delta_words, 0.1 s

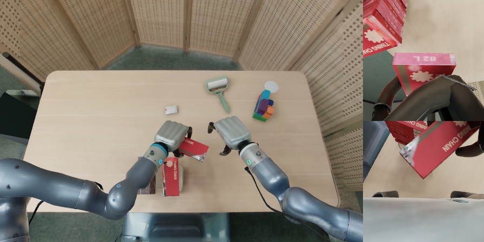R 116 657 172, -44 88 -19, -42 -1 91, 74, tips -22 83 127, -37 144 137, -41 83 88, -49 72 69, -62 80 53. L 9 670 165, 53 82 -22, 38 0 93, 56, tips 16 85 125, 32 130 140, 31 77 82, 45 70 68, 61 81 61. Camera 897, 0 93 36, 100 0 0

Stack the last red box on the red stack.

R right 3 down 4 near 10 ccw 1 tipright 1 open 8t500501500i500499500r500500500l500500500 L left 13 down 2 near 18 cw 16 close 28t500500500i500500500
